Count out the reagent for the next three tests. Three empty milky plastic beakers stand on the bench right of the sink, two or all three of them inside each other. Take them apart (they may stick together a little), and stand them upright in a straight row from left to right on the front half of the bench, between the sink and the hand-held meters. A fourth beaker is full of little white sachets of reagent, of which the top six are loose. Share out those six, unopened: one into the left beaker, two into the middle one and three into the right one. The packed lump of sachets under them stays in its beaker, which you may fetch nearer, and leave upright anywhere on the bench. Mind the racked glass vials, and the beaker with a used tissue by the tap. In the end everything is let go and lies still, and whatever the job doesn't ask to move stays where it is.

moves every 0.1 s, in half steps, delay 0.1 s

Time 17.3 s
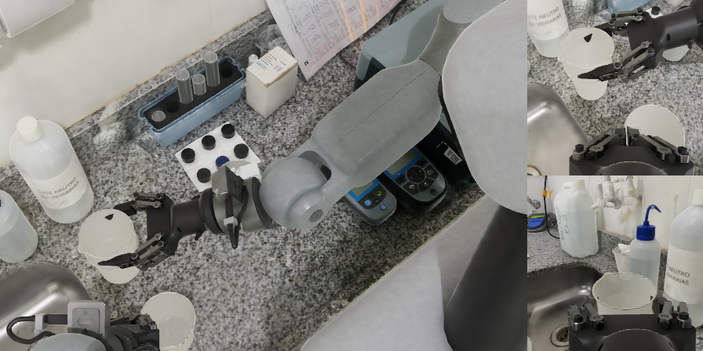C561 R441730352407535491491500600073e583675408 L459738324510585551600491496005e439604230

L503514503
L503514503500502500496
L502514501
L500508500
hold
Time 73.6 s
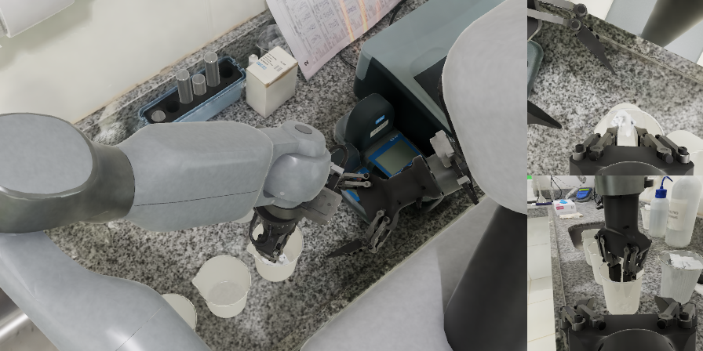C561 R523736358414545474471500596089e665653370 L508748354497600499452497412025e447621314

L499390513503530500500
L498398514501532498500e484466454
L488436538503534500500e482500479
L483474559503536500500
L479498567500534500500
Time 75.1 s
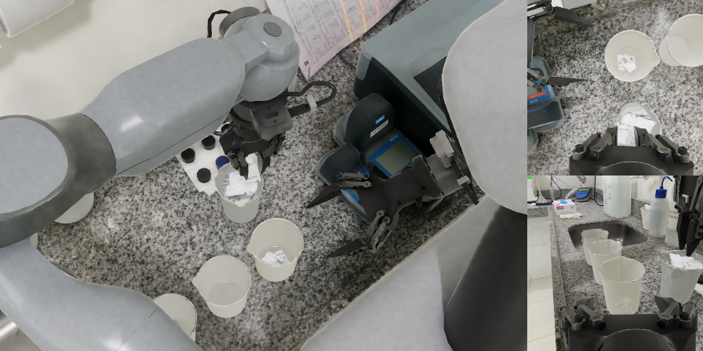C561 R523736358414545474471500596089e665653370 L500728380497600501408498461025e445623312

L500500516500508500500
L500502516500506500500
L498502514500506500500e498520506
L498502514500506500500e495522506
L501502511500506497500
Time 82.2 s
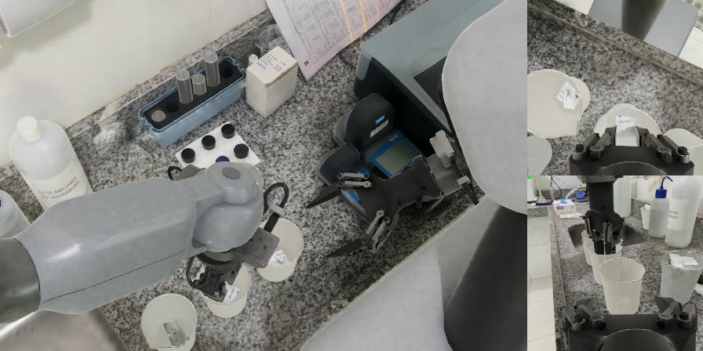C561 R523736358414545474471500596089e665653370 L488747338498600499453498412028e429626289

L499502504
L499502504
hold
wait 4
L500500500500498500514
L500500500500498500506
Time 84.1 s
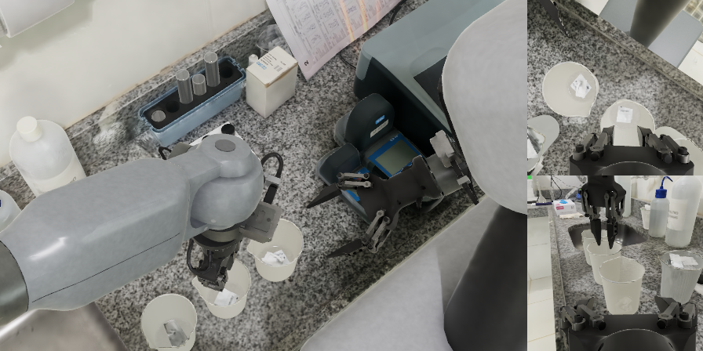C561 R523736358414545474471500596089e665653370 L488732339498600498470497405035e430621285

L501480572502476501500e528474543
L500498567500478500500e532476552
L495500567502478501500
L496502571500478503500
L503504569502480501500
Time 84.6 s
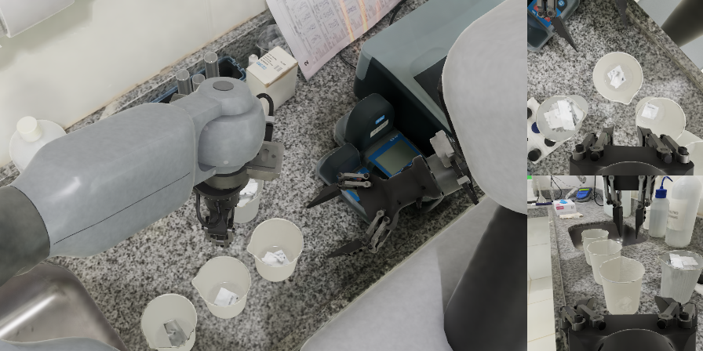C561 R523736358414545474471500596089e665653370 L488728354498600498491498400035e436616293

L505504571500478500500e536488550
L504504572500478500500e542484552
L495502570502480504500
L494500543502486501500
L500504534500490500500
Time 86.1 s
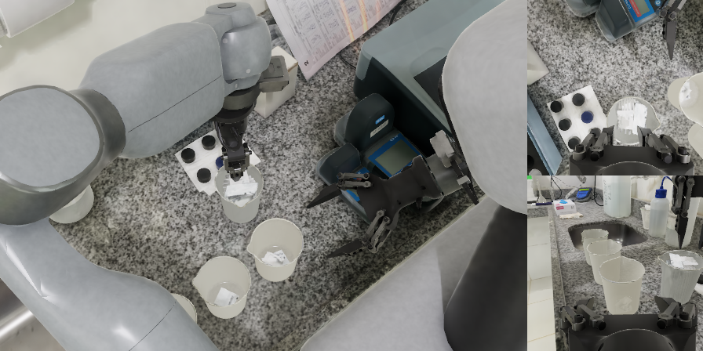C561 R523736358414545474471500596089e665653370 L490729382499600498520498402035e452613313

hold
hold
hold
L503510500498502499500
L506516500
L507518498500504500500
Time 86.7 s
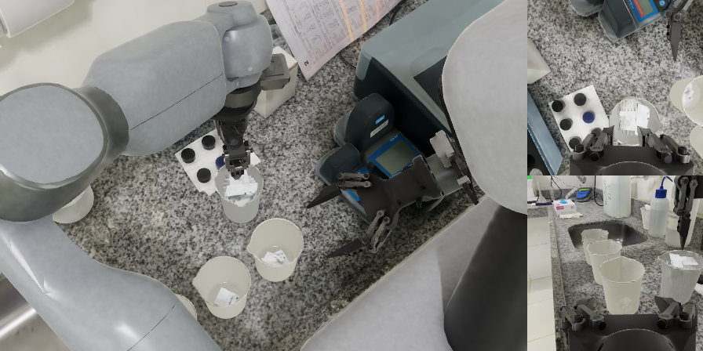C561 R523736358414545474471500596089e665653370 L490730382499600498521498402035e452613314

L503512500
L503512497e510492506
L501516498e512492508
L498514499
L500510497
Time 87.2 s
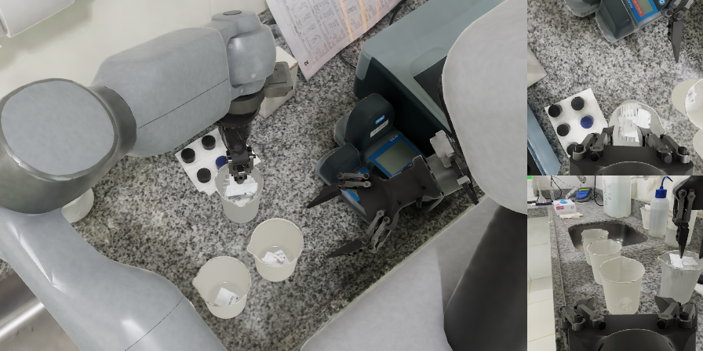C561 R523736358414545474471500596089e665653370 L491734382499600498520498402035e454614316

L500506497
L500504497
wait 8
L500500500500500500495
L500500500500500500495
L500500500500500500494
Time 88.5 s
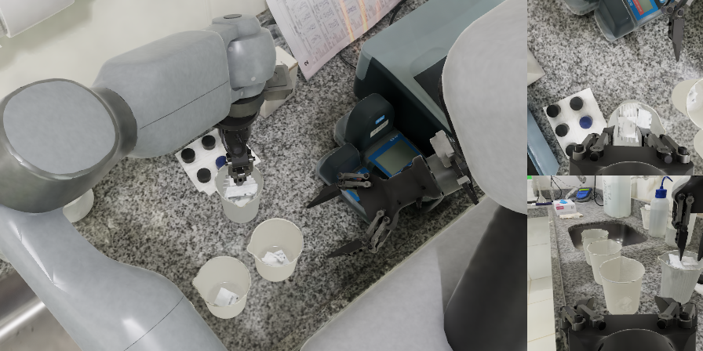C561 R523736358414545474471500596089e665653370 L491735382498600498520498402032e454614316

L500500500500500500494
L500500500500500500494
L500500500500500500494
L500500500500500500494
L500500500500500500494
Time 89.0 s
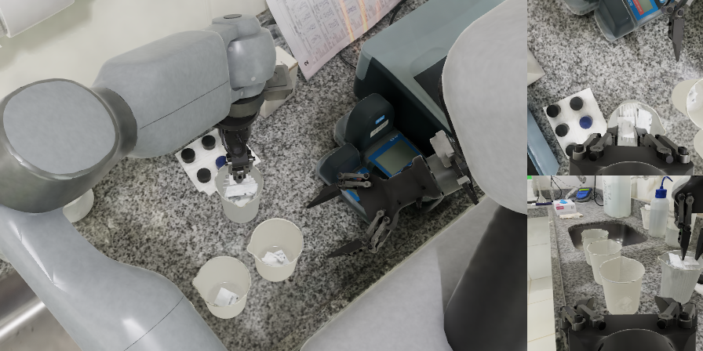C561 R523736358414545474471500596089e665653370 L491735382498600498520498402024e454614316

L500500500500500500494
L500500500500500500495
L500500500500500500495
L500470500500500500507
L500440500
L500450506
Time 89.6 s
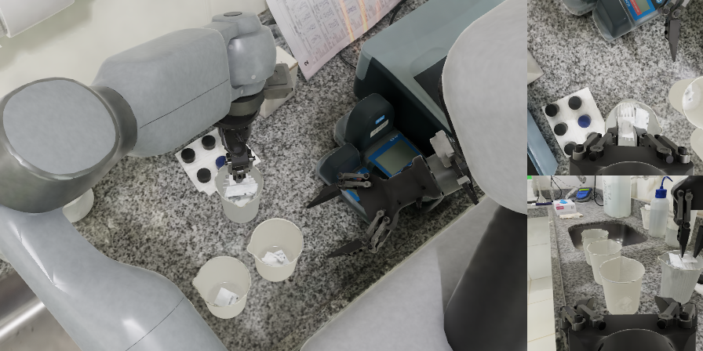C561 R523736358414545474471500596089e665653370 L491732381498600497519497402023e454613315

L499480504
hold
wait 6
L498498472
L495496442500502500500
L493496425
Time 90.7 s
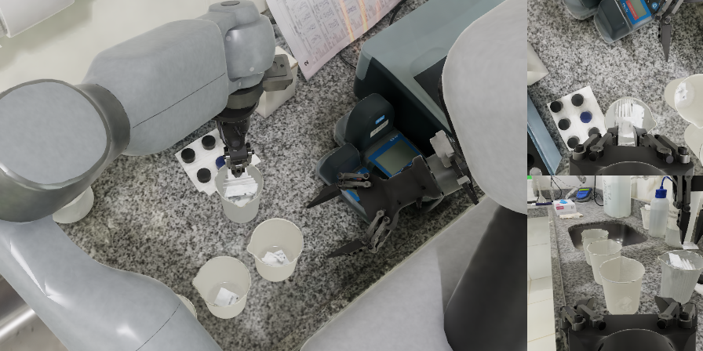C561 R523736358414545474471500596089e665653370 L490727379499600498520498402023e453609311

L495498424500504500500e490464454
L495498424e497458455
L489498424497504503500
L492498424
L492498424
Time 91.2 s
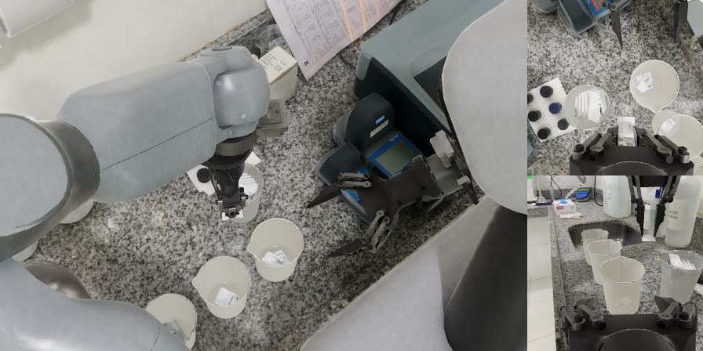C561 R523736358414545474471500596089e665653370 L489726360499600498517498401023e449601299

L492498424500502500500e509456450
L492506424e521450455
L485510423497504503500
L491514426
L494538458e513488501
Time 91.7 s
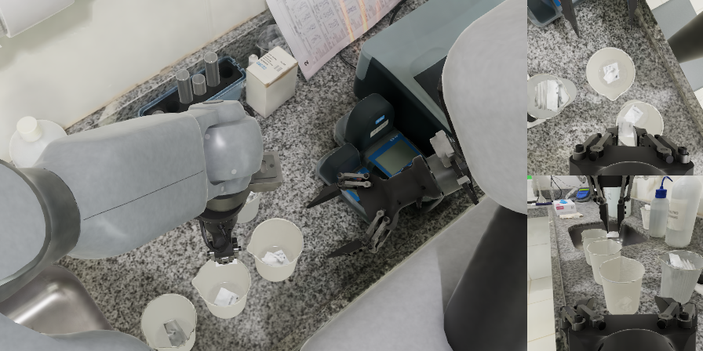C561 R523736358414545474471500596089e665653370 L487726342499600498515498401023e449594288

L496562480500502500500e518500537
L493566486
L498544487
L498536493499502502500
L498538499e512510535
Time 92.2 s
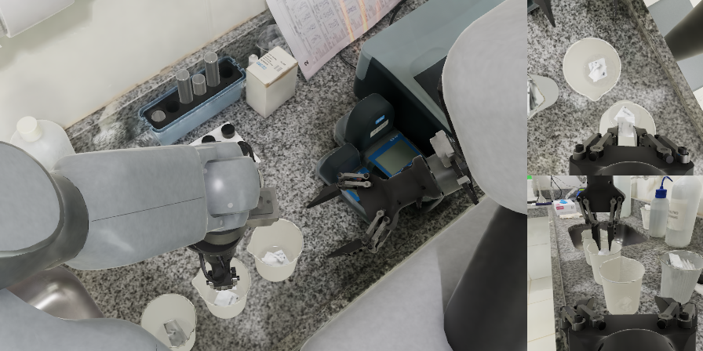C561 R523736358414545474471500596089e665653370 L487738338499600498514498401023e450596293

L498538496e515508534
L495530496
L496524499
L497520500
L496518502499502502500
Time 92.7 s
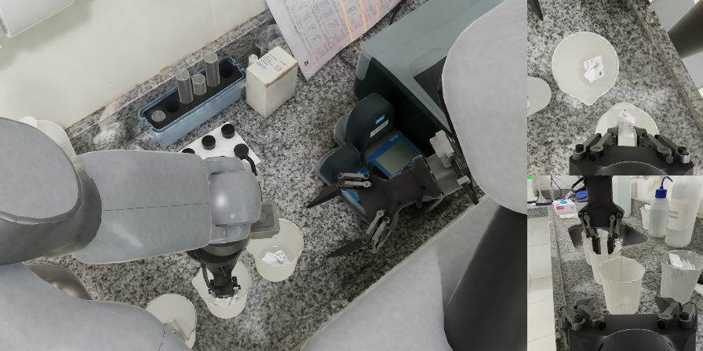C561 R523736358414545474471500596089e665653370 L487745338499600498514498401023e451599299

L496518502
L497518500
L497516500
L497510500
L496504502
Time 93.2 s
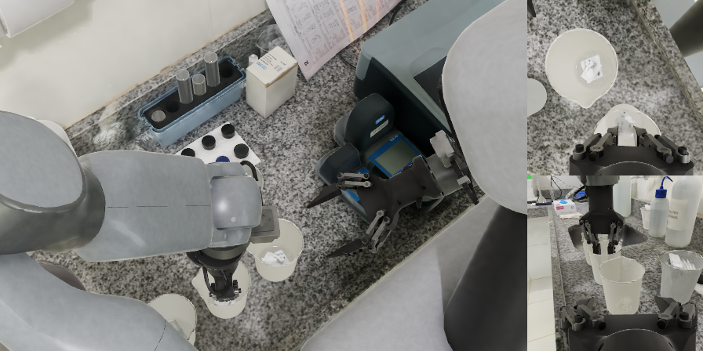C561 R523736358414545474471500596089e665653370 L487749338499600497513498401023e451601301

L496502502
L496502502
L496502502
L496502502
L496502502
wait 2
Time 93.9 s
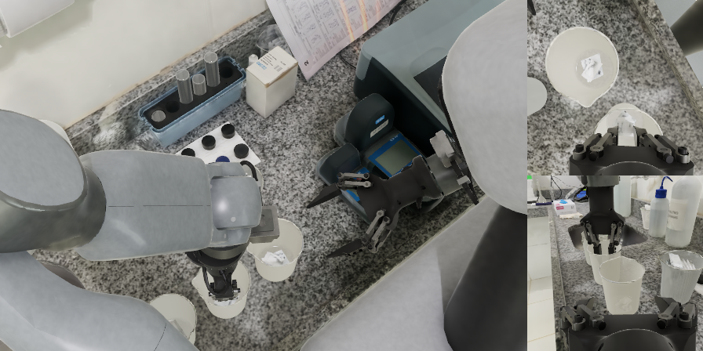C561 R523736358414545474471500596089e665653370 L487749338498600497513498401023e451601302

hold
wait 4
L501500498500500500514
L501500498500500500506
hold
hold
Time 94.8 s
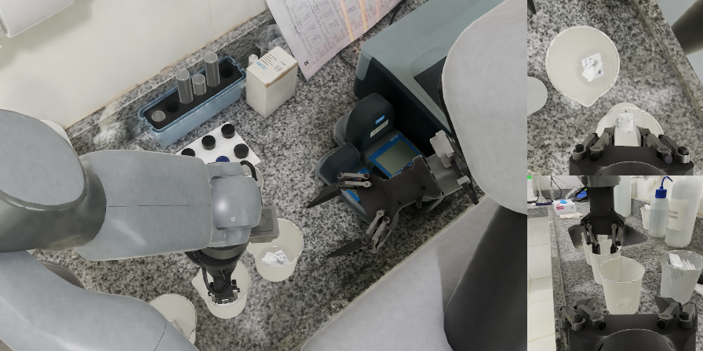C561 R523736358414545474471500596089e665653370 L487749338498600498513498401031e451601301

hold
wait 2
L500454500
L500406500500502500500
L502386523504504498500
L504394532503504500500
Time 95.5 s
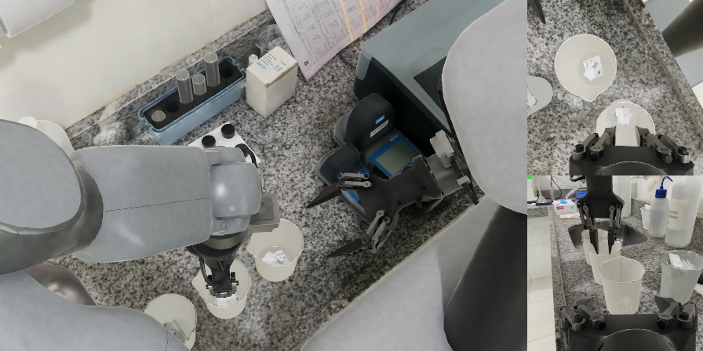C561 R523736358414545474471500596089e665653370 L487737337498600496512496401030e453594296

L505440558504504501500
L507482578
L508502576
L505500555
L507500556501502498500e492526533
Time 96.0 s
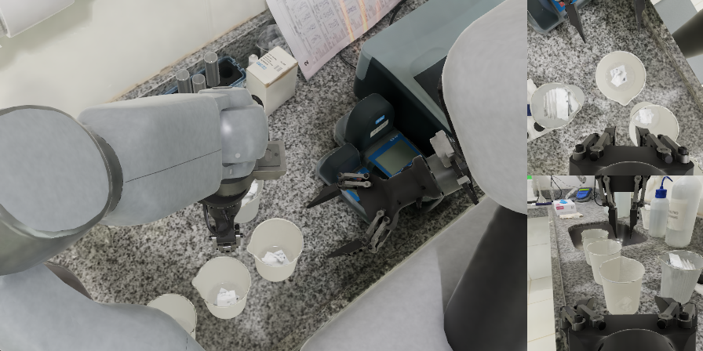C561 R523736358414545474471500596089e665653370 L488728351498600498509498400030e459590296

L510504565e490536542
L511504576501502498500
L505502555
L503500548
L503502542502502501500e490528523
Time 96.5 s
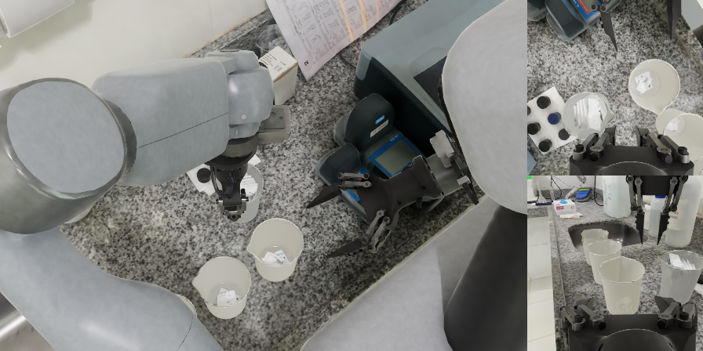C561 R523736358414545474471500596089e665653370 L490729364499600497507497400030e459596305

L504500541e484532521
L506500532
L503498530
L502500523
L501500520e488520508
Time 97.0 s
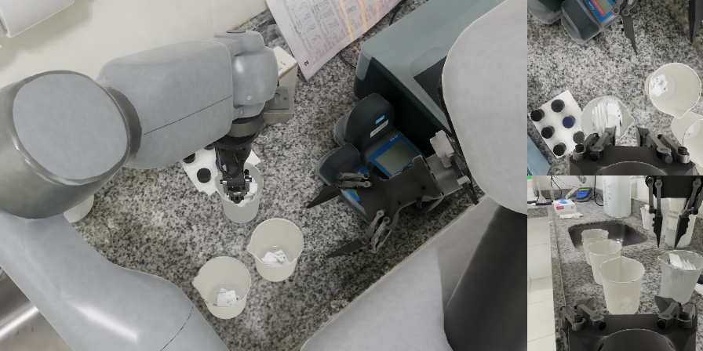C561 R523736358414545474471500596089e665653370 L491730372498600498507498400030e458601309

L503500518e485522508
L504498520
L501498520501502498500
L501498514
L499498507
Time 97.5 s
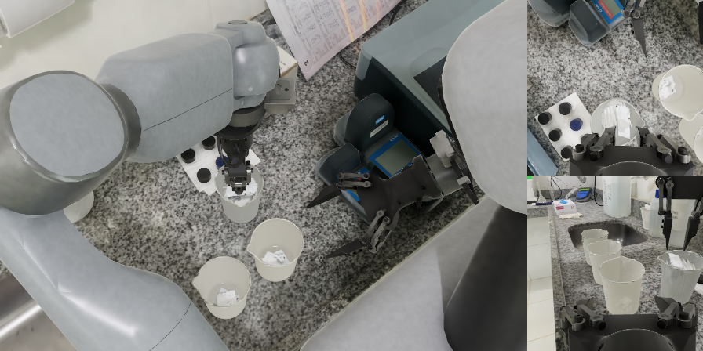C561 R523736358414545474471500596089e665653370 L492730376498600498506498400030e457604311

L499498504e490510499
Le490510499
hold
L497496503
hold
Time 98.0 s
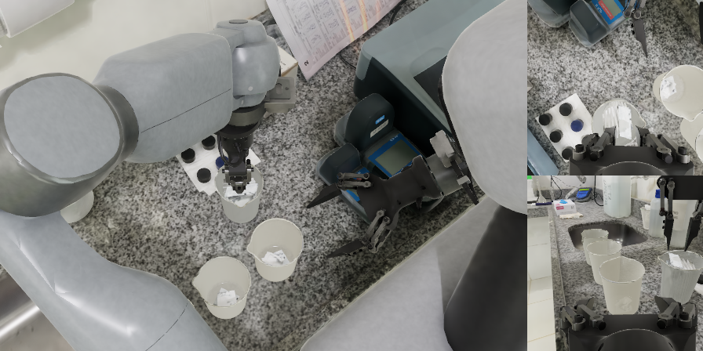C561 R523736358414545474471500596089e665653370 L492730376498600498505498400030e456605312

hold
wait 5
L503510500500496500500
L506516500500494500500
L510518498498496499500
L510514498497496500500
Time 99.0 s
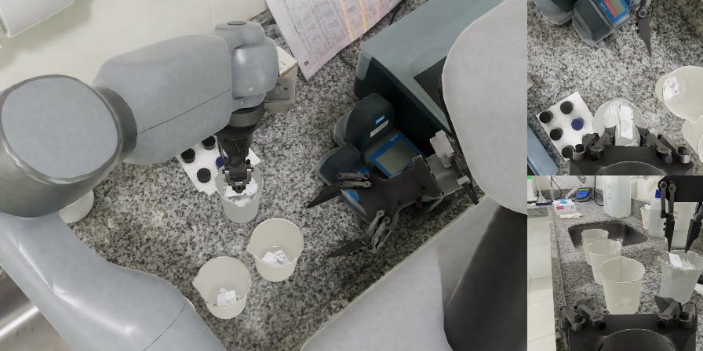C561 R523736358414545474471500596089e665653370 L492731376498600498508498400030e456607312

L506514500
L503516500e492516506
L501518498e489518504
L504514498
L503506500
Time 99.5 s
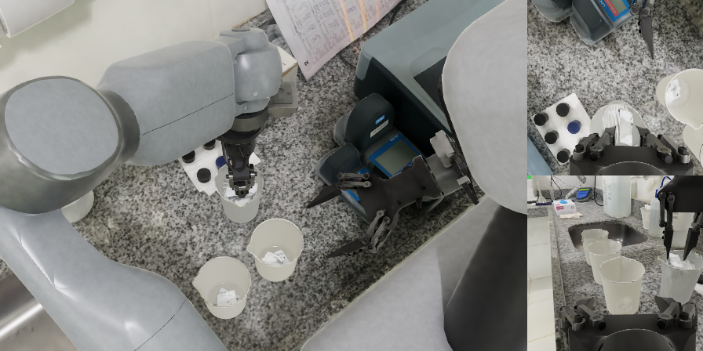C561 R523736358414545474471500596089e665653370 L493735376498600497510497401030e455610314

hold
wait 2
L500502500501502498495
L501502498500502500495
L503502497500500500494
L503502497500500500494
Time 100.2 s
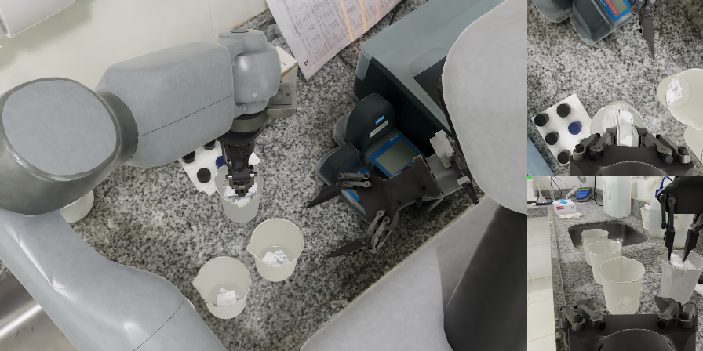C561 R523736358414545474471500596089e665653370 L493735376498600498509498400025e455610314

L501500498500500500494
L501500498500500500494
L501500498500500500494
L500500500500500500494
L500500500500500500494
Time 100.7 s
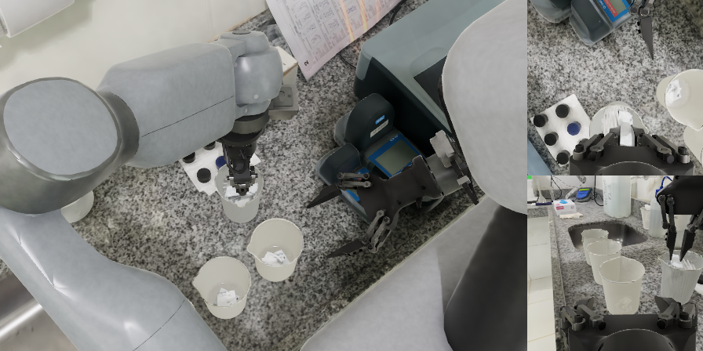C561 R523736358414545474471500596089e665653370 L493735376498600498509498400018e455610314

L500500500500500500495
L500500500500500500495
L500470500500500500507
L500440500
L499452507
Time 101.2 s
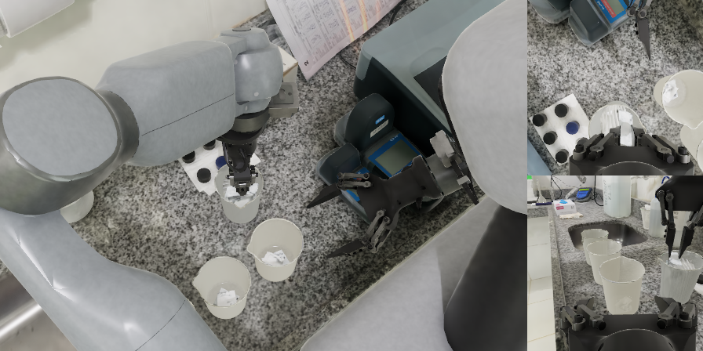C561 R523736358414545474471500596089e665653370 L493732375498600497509497400018e455609313

L499484504
hold
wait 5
L514496475500498500500
L529492448500496500500
L535492445500498500500
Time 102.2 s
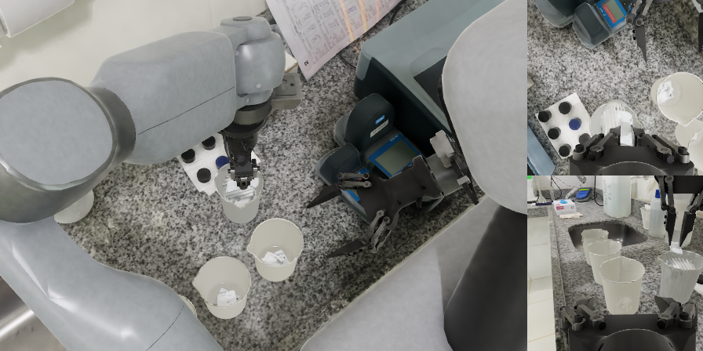C561 R523736358414545474471500596089e665653370 L494728373498600498511498401018e455605310

L535494445500496500500
L537492442e514468481
L535492448500498500500e526458483
L526512451500498503500
L528534447500496503500
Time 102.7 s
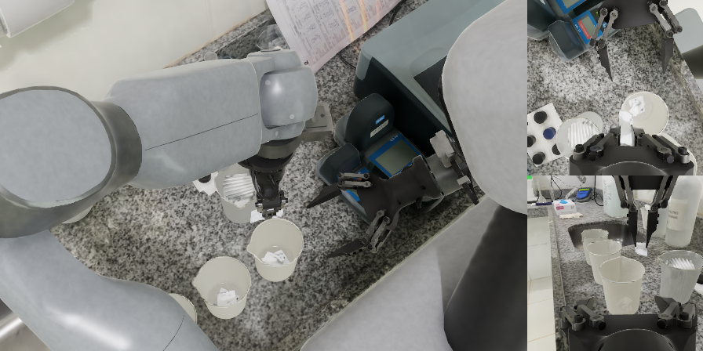C561 R523736358414545474471500596089e665653370 L503726360499600498516498401018e457599306

L522530456e535476509
L504542480499500502500e530492521
L496556499
L498560493497498500500
L501534496
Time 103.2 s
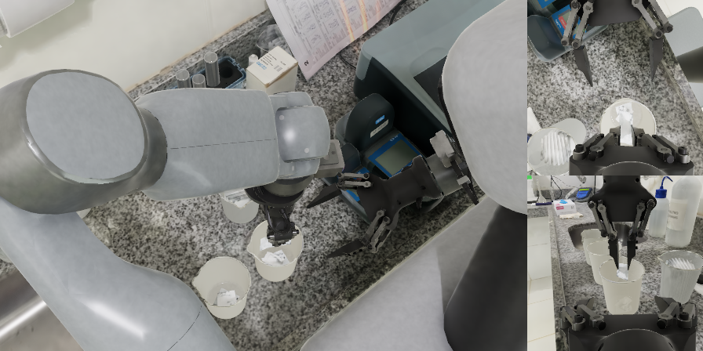C561 R523736358414545474471500596089e665653370 L506737354499600498518498402018e461599310

L502528501e521502518
L500530503502498501500e523502520
L496528502
L497524500
L500520500
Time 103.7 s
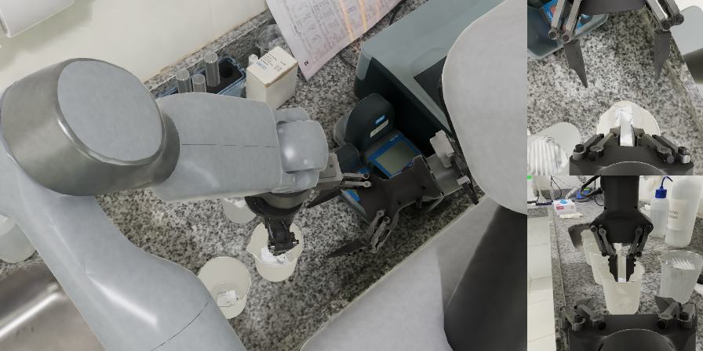C561 R523736358414545474471500596089e665653370 L507744354499600498519498402018e463602315

L499518502
L499516502
L499516502
L499516502500498500500
L499512502
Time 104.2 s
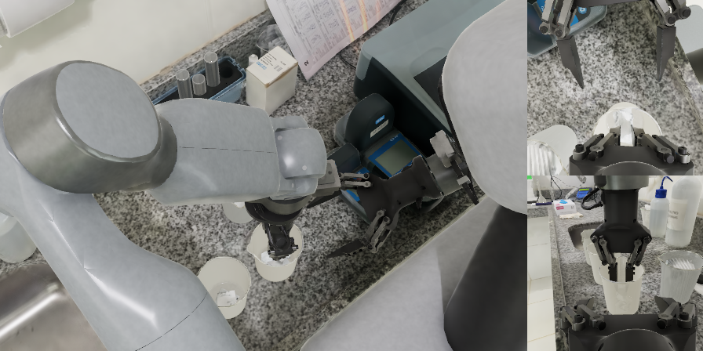C561 R523736358414545474471500596089e665653370 L507748353499600498519498402018e462606317

L499506502
hold
hold
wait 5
L500500500500500500514
L500500500500500500507
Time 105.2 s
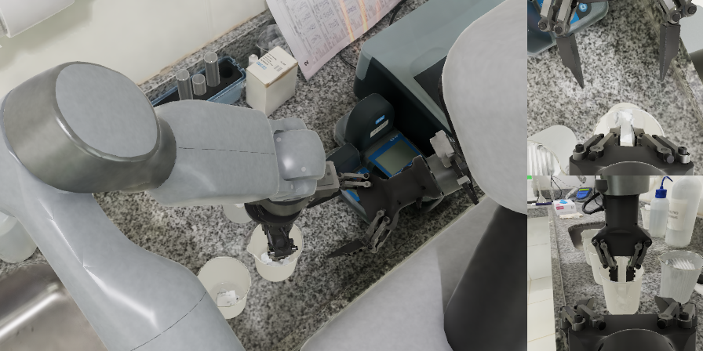C561 R523736358414545474471500596089e665653370 L506749354499600498520498402019e461607318

hold
hold
hold
hold
L500454500
L500408500
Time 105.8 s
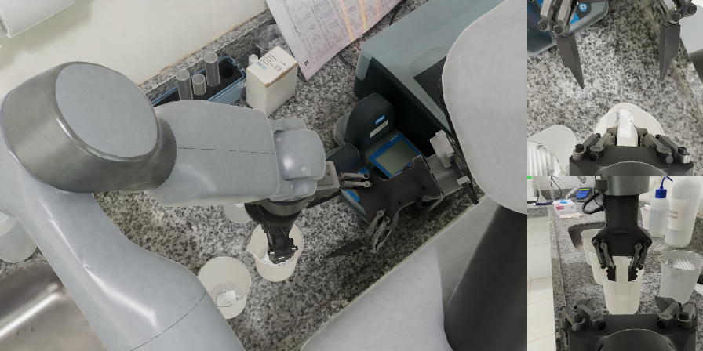C561 R523736358414545474471500596089e665653370 L506748353499600497520497402025e462606316

L502384507
L502386504
L500432503e524446457
L500476503e519474485
L498500496
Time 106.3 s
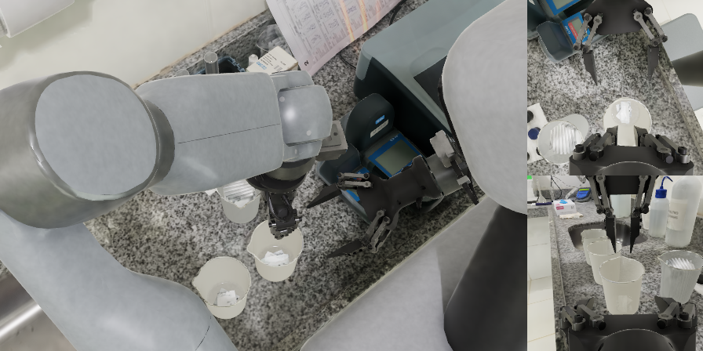C561 R523736358414545474471500596089e665653370 L506727354499600498520498402025e464591304

hold
hold
L481470491502490494540
L462442486505480486540
L449428485507474482540
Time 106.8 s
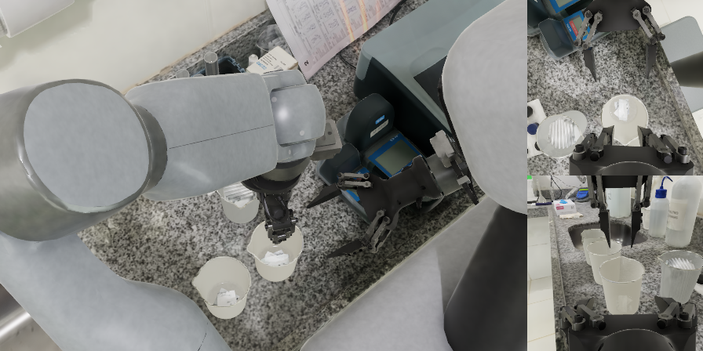C561 R523736358414545474471500596089e665653370 L504723353502600499525498403045e463589299

L452430482507474482535e484460388
L455430482507476482523e502458391
L448428484507476485511
L468458491504484490500
L491488498503496497500e506492481
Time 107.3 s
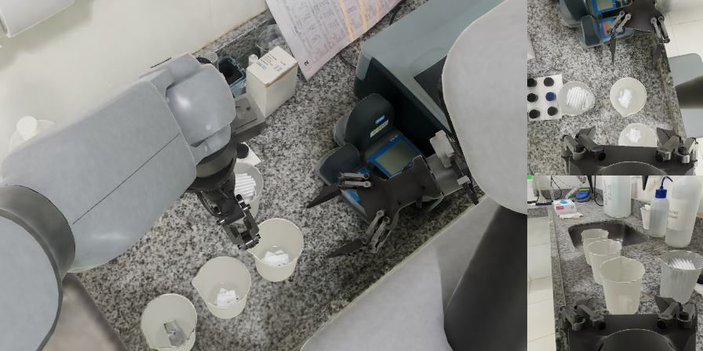C561 R523736358414545474471500596089e665653370 L492706348517598506545498411089e457582273

Le511492499
hold
hold
hold
hold
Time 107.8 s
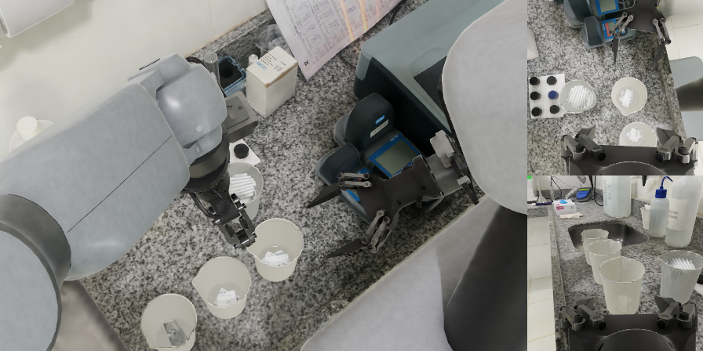C561 R523736358414545474471500596089e665653370 L492705348517598507545499411089e457582271

hold
hold
hold
hold
hold
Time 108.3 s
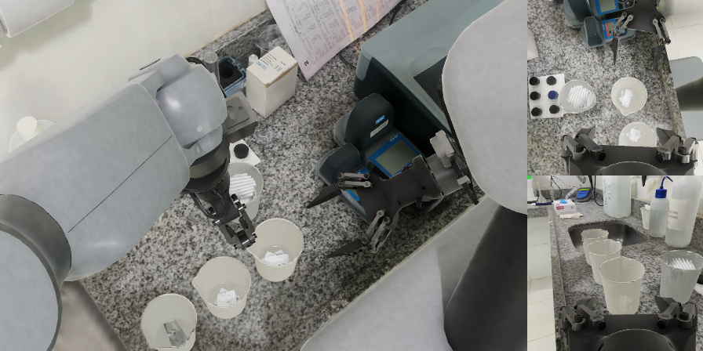C561 R523736358414545474471500596089e665653370 L492705348517598507545499411089e457581271

hold
hold
hold
hold
hold
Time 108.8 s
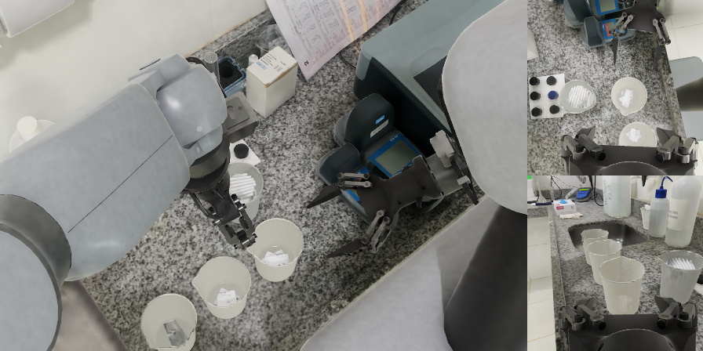C561 R523736358414545474471500596089e665653370 L492705348517598507545499411089e457581271

done
